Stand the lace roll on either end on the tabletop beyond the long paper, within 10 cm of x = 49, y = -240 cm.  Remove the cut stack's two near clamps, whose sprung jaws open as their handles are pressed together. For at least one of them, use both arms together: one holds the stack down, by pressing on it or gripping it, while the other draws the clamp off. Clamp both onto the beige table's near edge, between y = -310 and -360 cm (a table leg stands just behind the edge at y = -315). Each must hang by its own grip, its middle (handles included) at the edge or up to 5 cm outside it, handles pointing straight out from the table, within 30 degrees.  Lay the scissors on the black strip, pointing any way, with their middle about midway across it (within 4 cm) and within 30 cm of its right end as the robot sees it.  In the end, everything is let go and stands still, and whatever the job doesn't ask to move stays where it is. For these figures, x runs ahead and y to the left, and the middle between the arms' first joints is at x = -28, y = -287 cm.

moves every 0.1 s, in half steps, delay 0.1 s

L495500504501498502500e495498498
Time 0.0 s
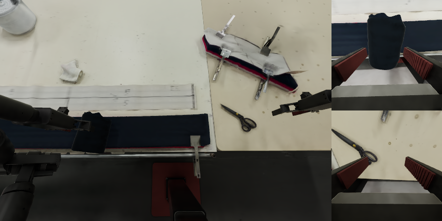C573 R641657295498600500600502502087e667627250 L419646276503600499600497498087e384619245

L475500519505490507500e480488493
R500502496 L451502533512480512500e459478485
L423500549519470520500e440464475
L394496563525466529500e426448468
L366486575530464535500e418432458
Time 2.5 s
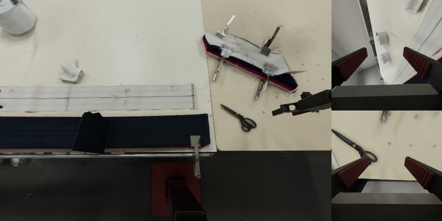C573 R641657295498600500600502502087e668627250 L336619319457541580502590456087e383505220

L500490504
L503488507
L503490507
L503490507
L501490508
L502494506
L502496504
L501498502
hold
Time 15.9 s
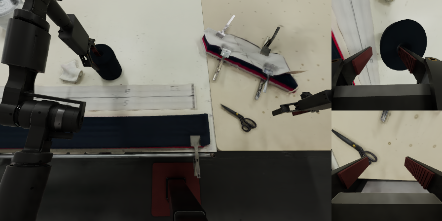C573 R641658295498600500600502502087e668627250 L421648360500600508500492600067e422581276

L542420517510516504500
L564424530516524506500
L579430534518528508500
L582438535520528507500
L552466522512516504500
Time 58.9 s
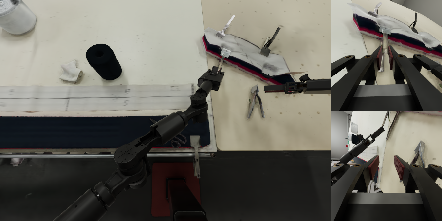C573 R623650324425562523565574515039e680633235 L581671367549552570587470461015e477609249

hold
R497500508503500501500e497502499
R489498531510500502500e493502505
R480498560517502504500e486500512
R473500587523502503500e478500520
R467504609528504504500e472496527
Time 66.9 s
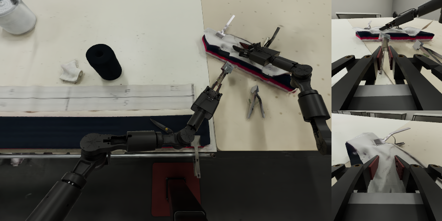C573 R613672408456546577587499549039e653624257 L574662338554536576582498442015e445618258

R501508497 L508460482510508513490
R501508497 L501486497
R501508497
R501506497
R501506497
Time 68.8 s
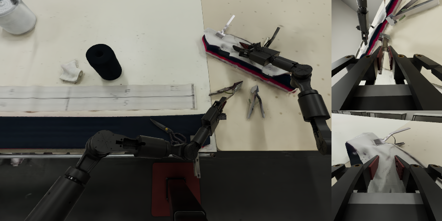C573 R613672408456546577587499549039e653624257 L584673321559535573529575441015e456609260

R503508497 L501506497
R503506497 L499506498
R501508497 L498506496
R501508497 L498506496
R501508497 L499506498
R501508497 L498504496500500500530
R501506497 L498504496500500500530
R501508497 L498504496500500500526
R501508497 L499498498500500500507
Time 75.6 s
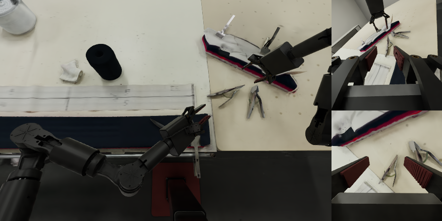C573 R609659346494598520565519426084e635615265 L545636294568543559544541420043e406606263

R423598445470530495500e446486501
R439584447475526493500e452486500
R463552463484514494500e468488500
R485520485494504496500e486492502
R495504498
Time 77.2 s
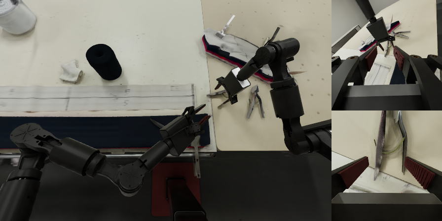C573 R584684329502600503543502410087e619619259 L545636294568543559544541420043e406606263

R455542454492504506500e486522478
R478524472
hold
hold
hold
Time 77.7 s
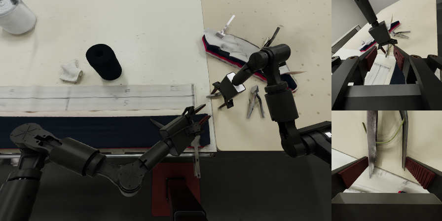C573 R579689323500600500543500410086e617621258 L545636294568543559544541420043e406606263

R500492500500500500460
R500484500500500500460
R499482503502500499460
R502482499500500500460
R501482497500500500460
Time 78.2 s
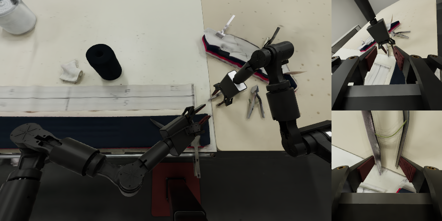C573 R579686324500600500543500410060e617620258 L545636294568543559544541420043e406606263

R502482499500500500460
R501462493501498502460
R502440484501498502460
R507438454505496507460
R511440428509494511490
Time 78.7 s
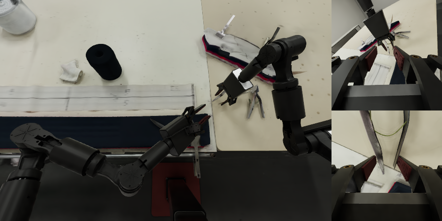C573 R579676320499600501544501410054e619620259 L545636294568543559544541420043e406606263

R514444418510492513490
R516446420509492511490
R511470452505494507490
R504494488
hold
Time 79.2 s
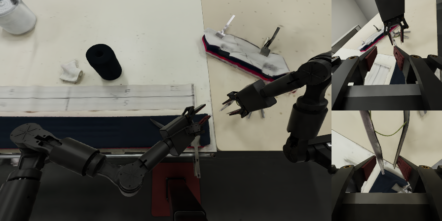C573 R582664304490599506549511413054e625629252 L545636294568543559544541420043e406606263

hold
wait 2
R504502498e504500500
R516504498500494500490e516502502
R535508496497484499490e533504501
R553514491497478499490e553506502
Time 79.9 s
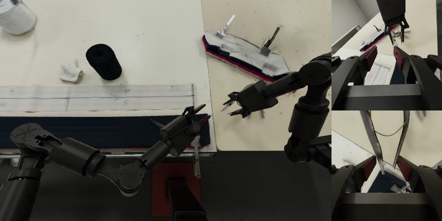C573 R584665304489599506553511416054e628630252 L545636294568543559544541420043e406606263

R568516487497474499490e571508499
R585516480495466498490e584504498
R596514475495460498490e595500495
R606510469495456498490e606496490
R613504460495450498490e614488487
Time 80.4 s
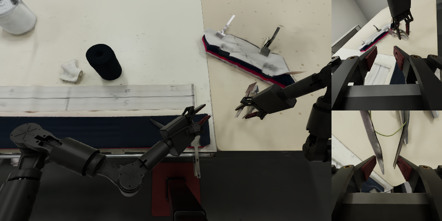C573 R604669299489599499577507437054e648630252 L545636294568543559544541420043e406606263

R620496450494446496490e620478483
R621488441492442497490e620468481
R620480433490436498490e618458477
R615474427490434496490e611448476
R612466421487434495490e607438475
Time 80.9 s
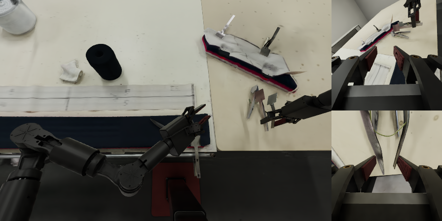C573 R633666284495599487599504489054e677623247 L545636294568543559544541420043e406606263

R606458417483432496490e599428476
R597452416480432498490e587424479
R588448416478434498490e572422481
R580444415476436499490e563420485
R569444422474442500490e549422488
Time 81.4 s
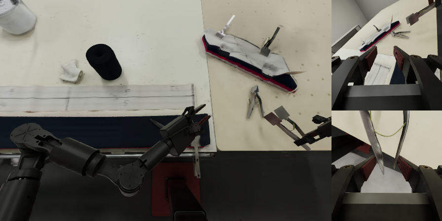C573 R657654262509595471586508551055e700605242 L545636294568543559544541420043e406606263

R561444427474446500490e540426492
R551448435474452500490e530434494
R542452446477460501490e521442498
R534460456481468501490e514454498
R522470469485478500490e509468501
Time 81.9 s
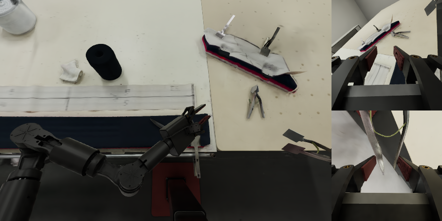C573 R670641245523588458555525580055e708589240 L545636294568543559544541420043e406606263

R513482484491488499490e504480500
R506494493e502492499
hold
hold
hold
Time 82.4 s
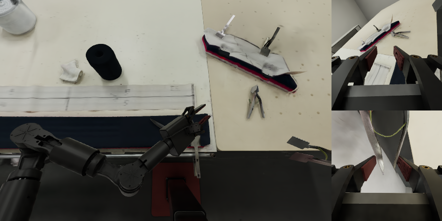C573 R672638242527585455548529583055e709586239 L545636294568543559544541420043e406606263

hold
R492506492496502506490e500510496
R471528473482506520490e503536481
R444552448467512540490e505566459
R418568428456522555490e507592432
R400576416450536568490e504610405
R387576415450548577490e498618375
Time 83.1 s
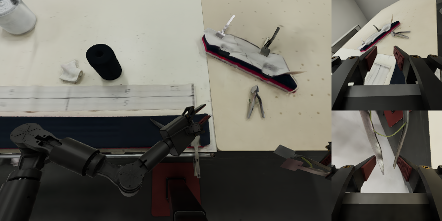C573 R659649231494575434540562567055e710599228 L545636294568543559544541420043e406606263

R386576419450562579490e487614349
R396576433456574572490e475598331
R415582442463584561490e462578319
R437592448467590546490e450556317
R458598446472588531490e441536325
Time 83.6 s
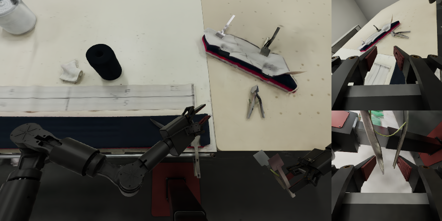C573 R634670214419521446511597522054e705624190 L545636294568543559544541420043e406606263

R477596440476580516490e438516346
R489586437479566507490e443502372
R496566443483550501490e451498408
R498540464489530500490e469498446
R500514485496512500490e488500481
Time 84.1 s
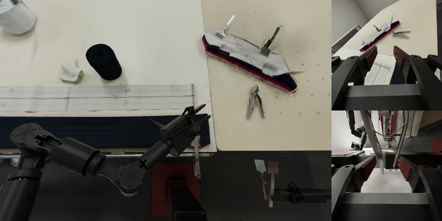C573 R629692199400506498506600500054e692627157 L545636294568543559544541420043e406606263

R499502498
hold
hold
hold
R489504537e499514524
R464508623e496540569
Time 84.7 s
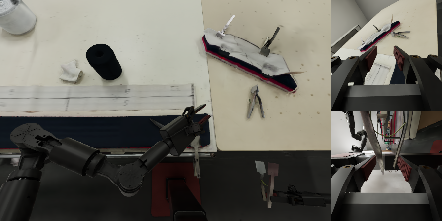C573 R629693199400506502506600499054e690628156 L545636294568543559544541420043e406606263

R444498688e491556603
R450488661e490544591
R476490573e495520545
R494496516
hold
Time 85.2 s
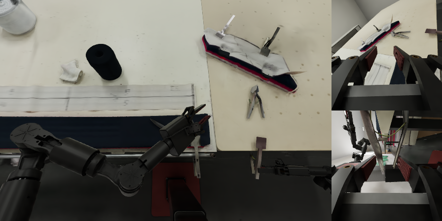C573 R620692230400507502507600500054e689636171 L545636294568543559544541420043e406606263

hold
hold
R498506501500500500532
R498510501500500500532
R497514499498500501528
R496514500498500501510
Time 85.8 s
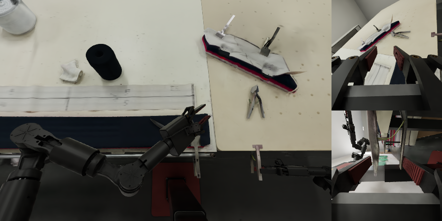C573 R620693230400506502506600500080e689636172 L545636294568543559544541420043e406606263

R498514501
R500514500
R511510500
R522506500
R541484500
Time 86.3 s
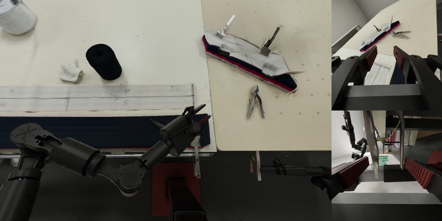C573 R621696229400506502506600500086e688637174 L545636294568543559544541420043e406606263

R555464501
R546442501
R532426500
R518416497
R512412497
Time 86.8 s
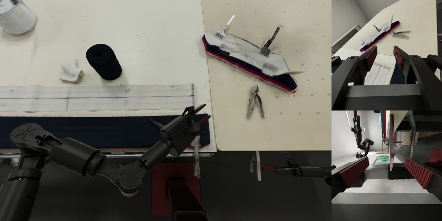C573 R630683230400505502505600499086e694631170 L545636294568543559544541420043e406606263

R509412496
R507412497
R506450498
R502488499
hold
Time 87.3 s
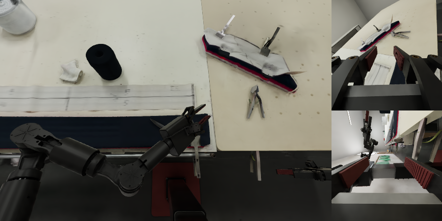C573 R632664230400506502506600500086e700623163 L545636294568543559544541420043e406606263

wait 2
R498504505498494496500e506504519
R494514522498478486500e518510564
R495526552498460468500e531512621
R506530588499452451500e534504672
R527520627505456435500e530484698
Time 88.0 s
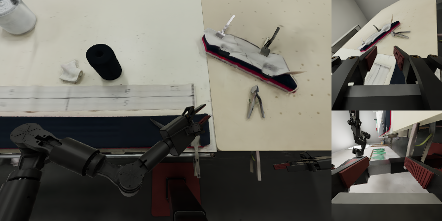C573 R632669236404522482522597498086e703624179 L545636294568543559544541420043e406606263

R551500665514468425500e520456704
R566468689520482422500e511432693
R568442686523496430500e500418662
R557428658523506447500e497424618
R538444601517506467500e496446569
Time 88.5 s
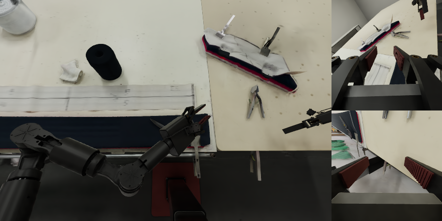C573 R646663278440576474575564514086e707612224 L545636294568543559544541420043e406606263

R515474541510502487500e498476527
R504494509
hold
hold
hold
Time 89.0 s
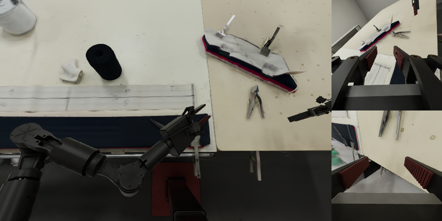C573 R649658287448583479582556516086e706606232 L545636294568543559544541420043e406606263

R498508505498502496500e496500506
R491526515495506489500e485504517
R482546529492512482500e474510530
R473560544492516475500e459514543
R465568556495518467500e449514554
R458564565502518462500e441508561
